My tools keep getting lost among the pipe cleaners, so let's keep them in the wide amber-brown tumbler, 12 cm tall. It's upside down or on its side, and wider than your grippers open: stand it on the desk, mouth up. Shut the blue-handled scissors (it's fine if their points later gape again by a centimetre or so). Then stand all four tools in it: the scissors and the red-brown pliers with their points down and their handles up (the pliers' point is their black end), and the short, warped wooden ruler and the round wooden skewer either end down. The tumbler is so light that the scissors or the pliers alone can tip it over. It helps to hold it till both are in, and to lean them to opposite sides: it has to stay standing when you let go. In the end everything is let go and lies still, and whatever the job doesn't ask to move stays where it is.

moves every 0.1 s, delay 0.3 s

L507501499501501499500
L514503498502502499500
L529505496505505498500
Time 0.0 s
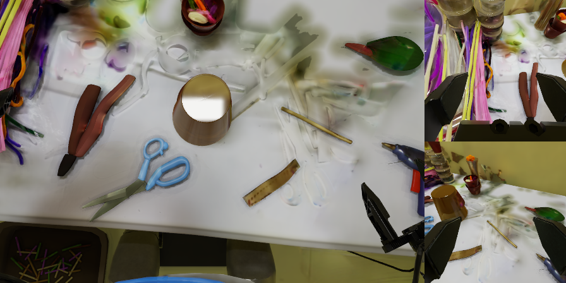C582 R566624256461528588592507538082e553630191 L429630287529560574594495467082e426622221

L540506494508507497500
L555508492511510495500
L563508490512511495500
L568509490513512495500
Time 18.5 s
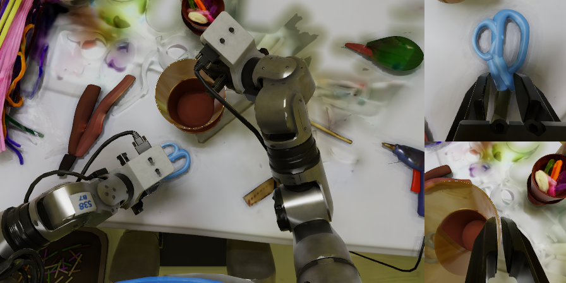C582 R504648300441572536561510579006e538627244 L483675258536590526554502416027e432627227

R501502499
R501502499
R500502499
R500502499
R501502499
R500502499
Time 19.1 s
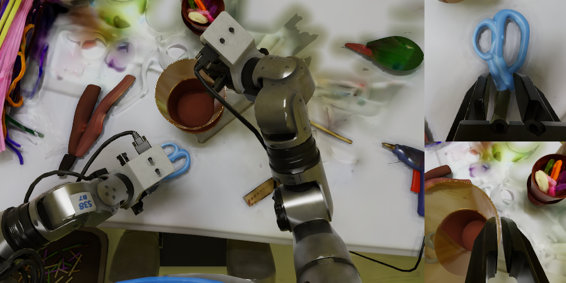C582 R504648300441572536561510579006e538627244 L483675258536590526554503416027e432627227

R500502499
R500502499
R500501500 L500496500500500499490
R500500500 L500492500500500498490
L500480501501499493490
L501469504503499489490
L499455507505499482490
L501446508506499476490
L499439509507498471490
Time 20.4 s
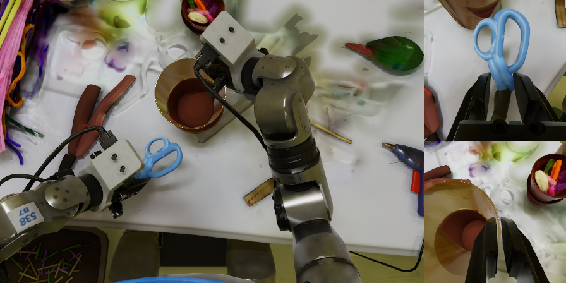C582 R504648300441572536561510579006e538627245 L480658257559576528557486419027e422615217

L481432518514498467490
L481438517513497468490
L482442517511497468490
L491449524509496470490
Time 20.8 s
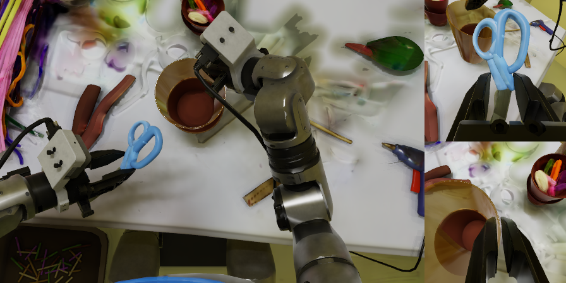C582 R504648300441572536561510578006e538627245 L476638261583543535551468420026e419607206

L498453530508494472490
L510458540506493474490
L517464547503492476490
L522467552503491476490
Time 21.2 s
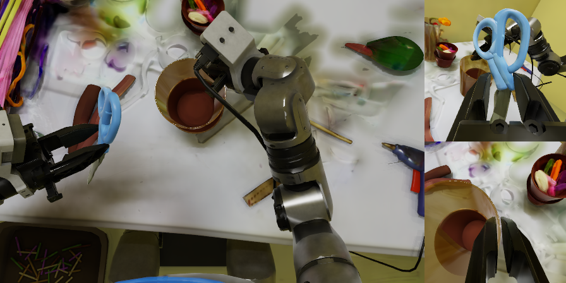C582 R504648300441572536561510578006e538627245 L472620268590506543542460418026e421612205

L523473553501491477490e529534549
L521477548501491480490
L519481543501492484490
L512487532502493489490
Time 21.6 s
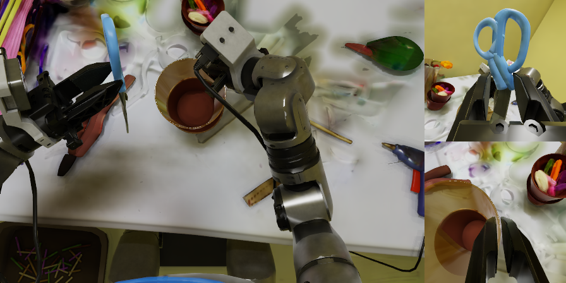C582 R504648300441572536561510578006e538627245 L480606285583477550536453419026e426621219

L507487524503494492490
L502491512503496496490
L500491504503498498490
L498492500504499499490
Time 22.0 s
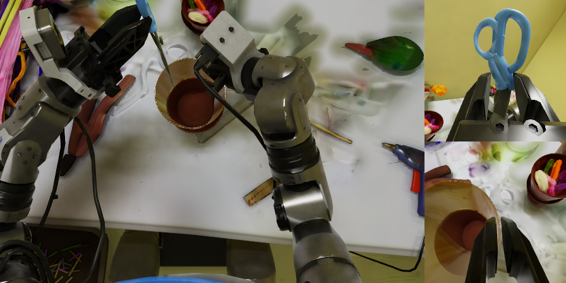C582 R504648300441572536561510578006e538627245 L487601299573463557532445423026e436629232

L499490499504500499490
L499490499504500499490
L499490498504500499490
L499492499503500499490
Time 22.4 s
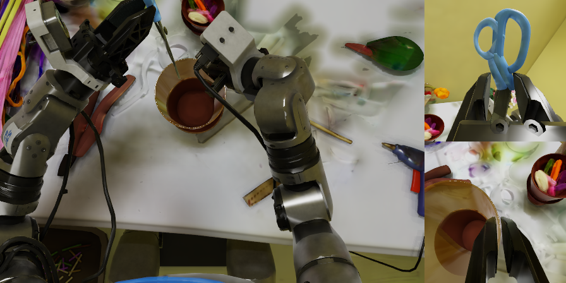C582 R504648300441572536561510578006e538627245 L488601302571462559533444424026e438629234

L499494499
L499495499
L499497499
hold
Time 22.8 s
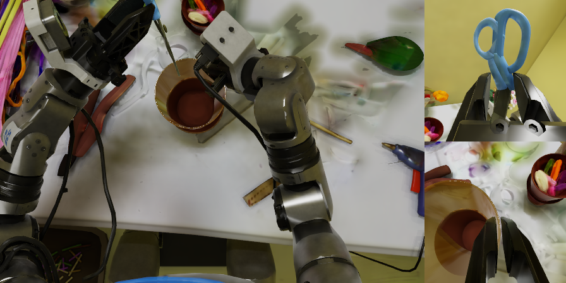C582 R504648300441572536561510578006e538627245 L488600302571460558533446423026e438629234

hold
hold
hold
L498506499501499499490
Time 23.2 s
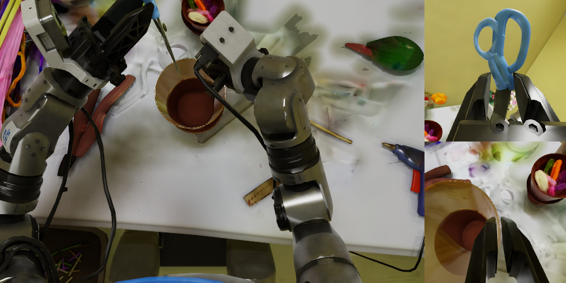C582 R504648300441572536561510578006e538627245 L488599301571459558532446422026e438629234

L496511498501499498490
L492523497501499495490
L490533496500499493490
L490542494501498493490
L492545493501498494490
L498546492501499496490
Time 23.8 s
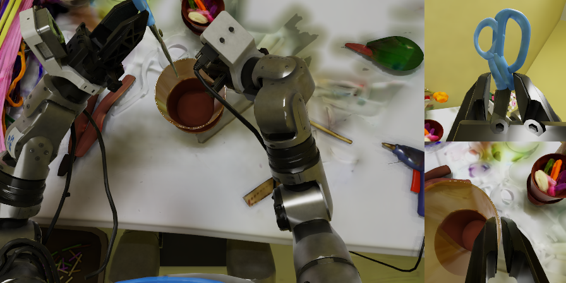C582 R504648300441572536561510578006e538627245 L486602300569455557531447421026e439631232

L504546492
L509546491
L512546491
L512542491
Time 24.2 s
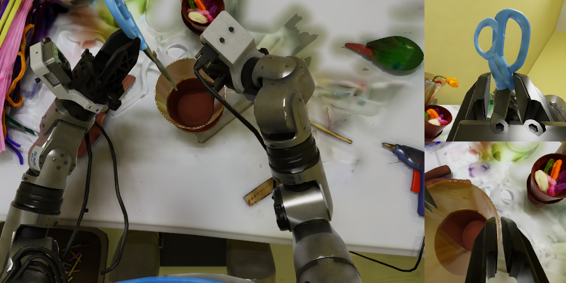C582 R504648300441572536561510578006e538627245 L482616298563448558528446421026e443636227

L512539492
L511532492
L510526493
L510517494
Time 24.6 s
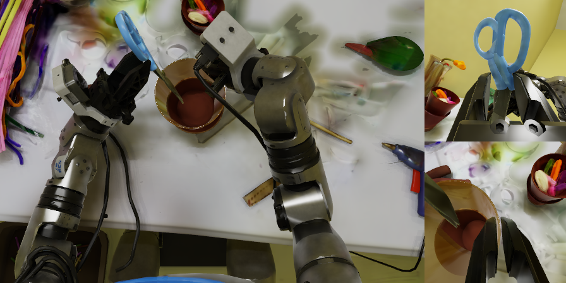C582 R504648300441572536561510578006e538627245 L484629296563448558529447420026e449639226

L509513496
L509509496
L508506496498503499490
L508505496499503499490
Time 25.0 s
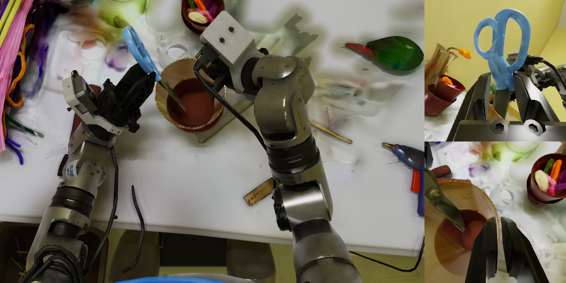C582 R504648300441572536561510578006e538627245 L485636294563448558530446421026e452640226

L508505496498503499490
L508505497
L508504497
L506503497
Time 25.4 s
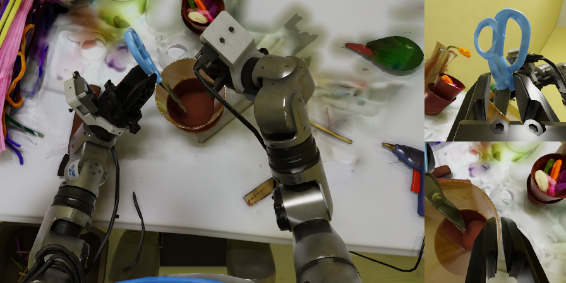C582 R504648300441572536561510578006e538627245 L485637294563448558529447421026e452640226

L504502498
L502502498
L501501499
hold
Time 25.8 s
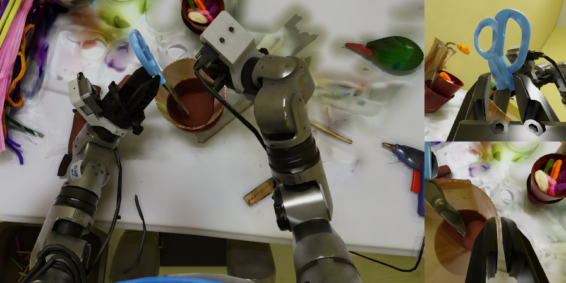C582 R504648300441572536561510578006e538627245 L487637294563449558528446421026e453640226

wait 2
L500500500500500500539
L500500500500500500539
L500500500500500500531
L500500501500499500511
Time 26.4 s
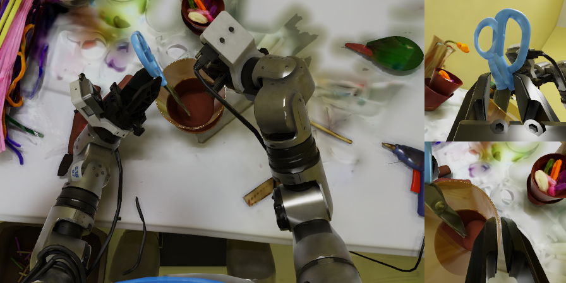C582 R504648300441572536561510578006e538627245 L487638293564449558527445421029e453640226

hold
hold
hold
hold
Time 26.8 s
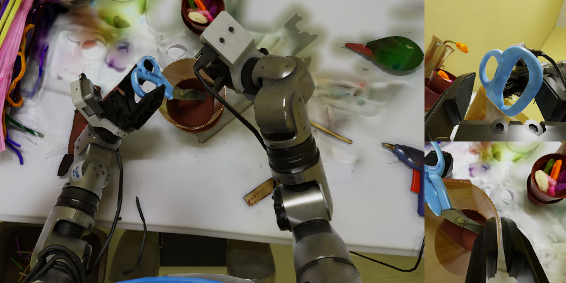C582 R504648300441572536561510578006e538627245 L488638293564448557527445421064e453640226

hold
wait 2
L496500497500500501517
L493499493499499501517
L485497486499499501509
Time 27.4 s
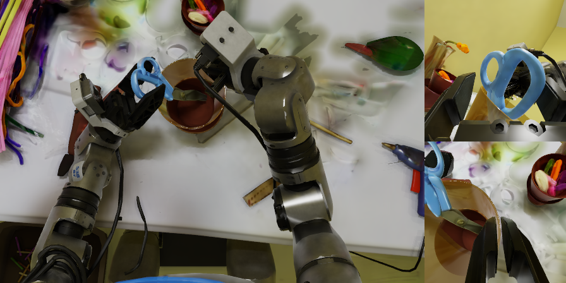C582 R504648300441572536561510578006e538627245 L487638293563449558527445421064e453640226

L477495482498498503500
L474489477497495504492
L474482473495493504492
L482475473492489506478
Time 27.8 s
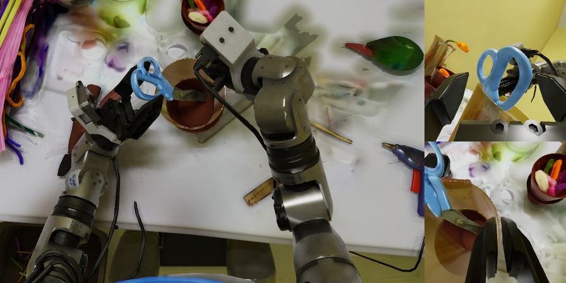C582 R504648300441572536561510578006e538627245 L485638290563450559529444422081e450640221

L489471476490487508482
L500475480487484511477
L507483483485481513485
L511497488483479515491e509494471
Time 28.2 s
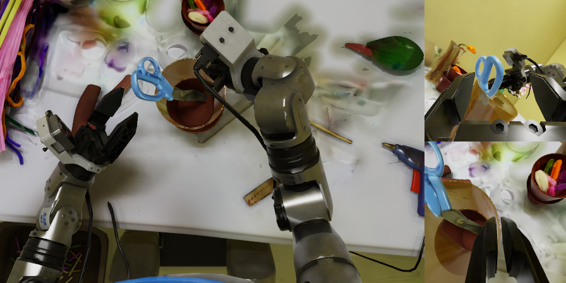C582 R504648300441572536561510578006e538627245 L477636282560459569539439431065e442638207

L512508490483479515500
L511514494484481514500
L509515496484484513500
L507511498488489509500
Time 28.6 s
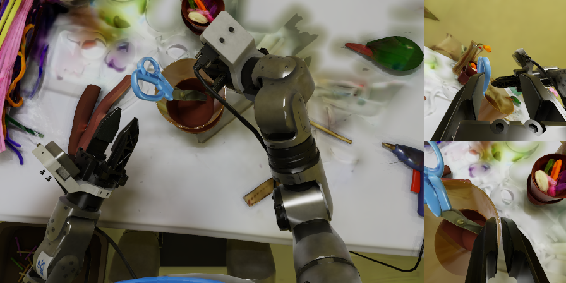C582 R504648300441572536561510578006e538627245 L478631276543485589564435459041e441633193

L506507499491492506500
L504505499495496504500
L503503498497499502500
L502502498
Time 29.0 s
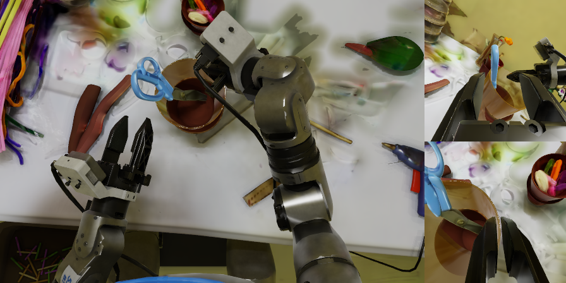C582 R504648300441572536561510578006e538627245 L480635275525505597578440483041e447636191

L502501498
L502501498
L502502497
L502502498
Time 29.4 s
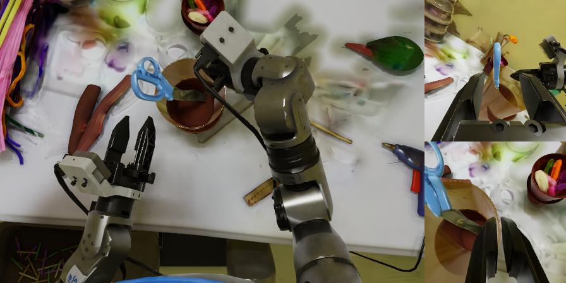C582 R504648300441572536561510578006e538627245 L481635276522508597580442487041e448637192

L502501498
hold
hold
hold
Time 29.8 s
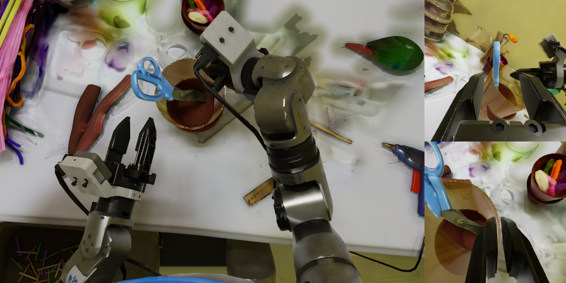C582 R504648300441572536561510578006e538627245 L481636275523509597580442487041e448637192

hold
L499502504
L499503508501501501500
L500507515501501502500
L500510521501501502500
L501509523501501502494
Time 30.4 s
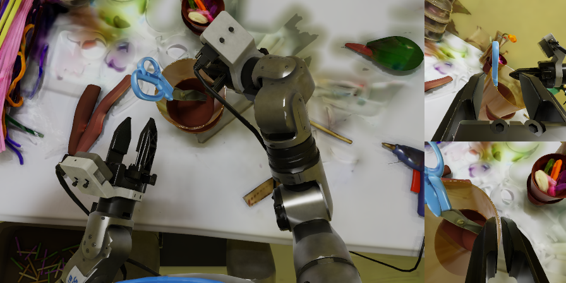C582 R504648300441572536561510578006e538627245 L481635275523508597580442486041e448637192

L501508523500500501494
L501506517500500500495
L500505512
L499503506499500499466
